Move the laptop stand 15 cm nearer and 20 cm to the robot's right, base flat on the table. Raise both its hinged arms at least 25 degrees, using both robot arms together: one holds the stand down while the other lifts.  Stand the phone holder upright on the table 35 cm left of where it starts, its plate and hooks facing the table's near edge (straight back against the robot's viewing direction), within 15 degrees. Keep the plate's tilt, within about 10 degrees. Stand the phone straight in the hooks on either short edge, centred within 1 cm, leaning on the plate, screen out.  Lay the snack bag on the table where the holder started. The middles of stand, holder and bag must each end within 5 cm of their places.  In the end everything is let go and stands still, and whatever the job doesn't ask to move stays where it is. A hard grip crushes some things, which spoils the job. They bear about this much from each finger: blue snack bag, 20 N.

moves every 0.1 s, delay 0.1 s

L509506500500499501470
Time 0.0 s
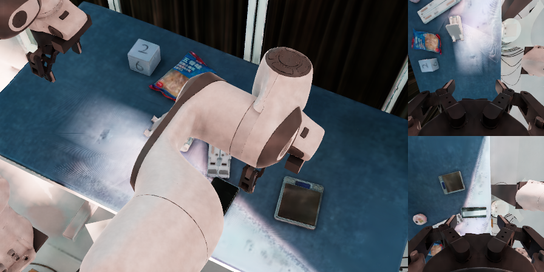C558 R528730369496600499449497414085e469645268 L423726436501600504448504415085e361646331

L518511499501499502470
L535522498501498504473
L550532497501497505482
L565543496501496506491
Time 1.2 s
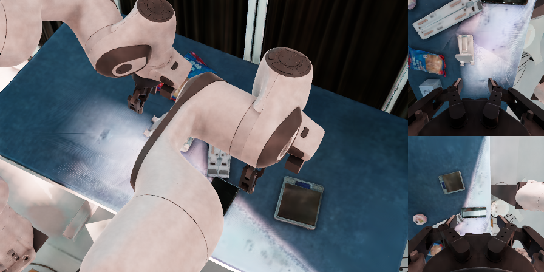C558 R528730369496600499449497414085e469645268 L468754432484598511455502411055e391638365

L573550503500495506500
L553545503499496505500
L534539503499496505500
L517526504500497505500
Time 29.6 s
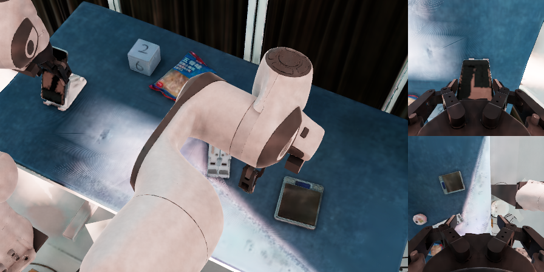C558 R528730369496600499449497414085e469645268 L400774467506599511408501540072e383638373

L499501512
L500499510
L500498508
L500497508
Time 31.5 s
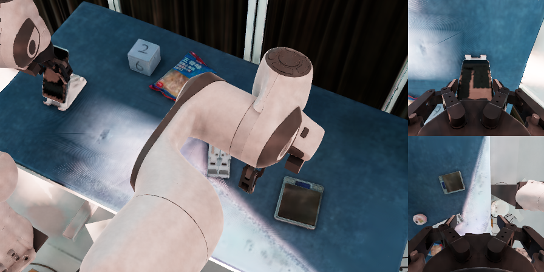C558 R528730369496600499449497414085e469645268 L399777471505599512409500541072e383639379

L499508497
L499505497
L499503497
L499501497
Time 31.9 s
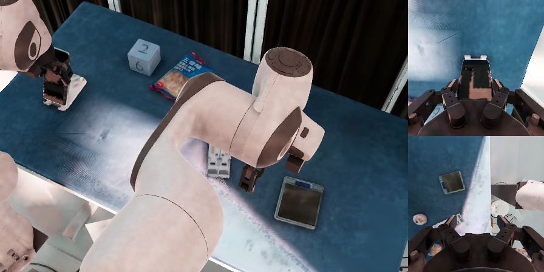C558 R528730369496600499449497414085e469645268 L399779471505599512409500541072e383639381

L499500497
L500500497
L500500497
L500500497
L500500497
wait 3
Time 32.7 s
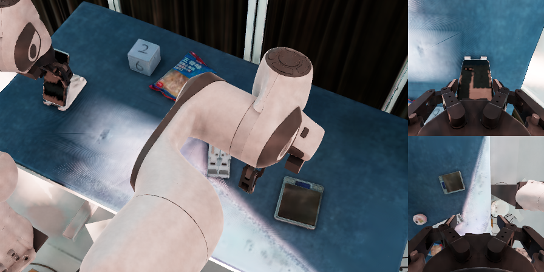C558 R528730369496600499449497414085e469645268 L399780470505599512409500541072e383639381

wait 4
L500501499
L500505499
L500508498
L500510499
L501512499
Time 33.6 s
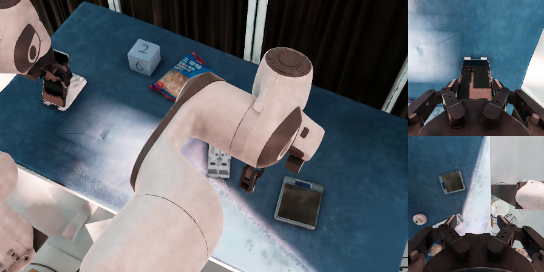C558 R528730369496600499449497414085e469645268 L399780470505599513409500541072e383639381

L501513500
L501512501
L502510501
L502509501
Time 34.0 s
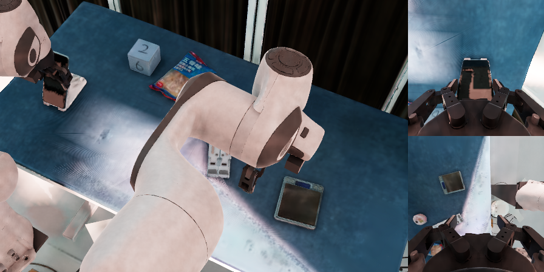C558 R528730369496600499449497414085e469645268 L398781469505599513409499541072e383639382

L502509501
L502509501
L502509501
L502508501
L501506501
L501504501
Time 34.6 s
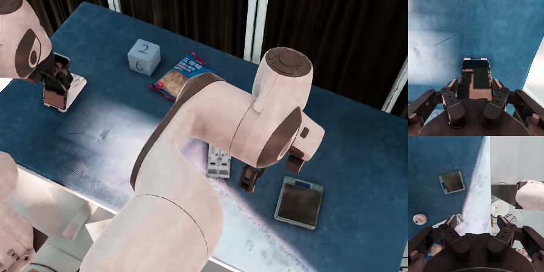C558 R528730369496600499449497414085e469645268 L398783469505599513409499541072e383640384

L501502501
hold
hold
hold
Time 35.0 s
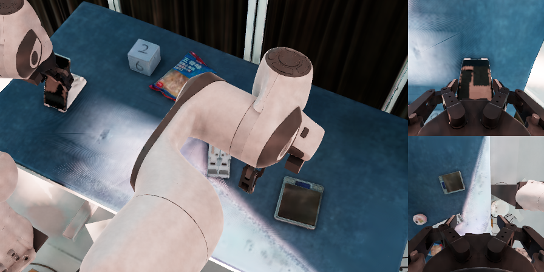C558 R528730369496600499449497414085e469645268 L399784469505599513409500541072e383640385

hold
hold
L500498500500500500514
L500498500500500500513
L500498500500500500513
